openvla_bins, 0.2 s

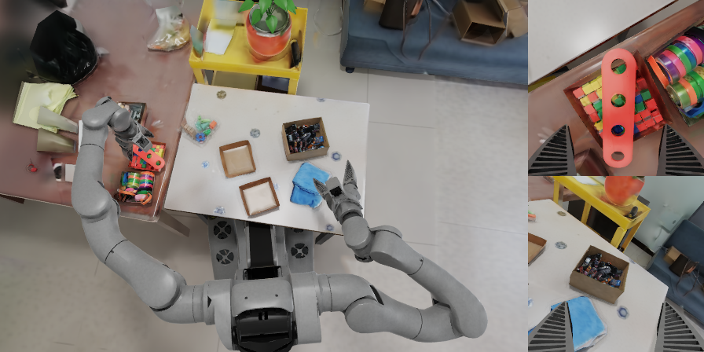R 234 -12 1140, -6 -56 83, 85 -47 -26, 119. L -502 -117 1347, -10 23 97, -59 77 -25, 119. Camera 1329, -1 -31 -95

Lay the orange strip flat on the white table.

128 128 128 128 128 128 254 129 130 129 128 127 128 168
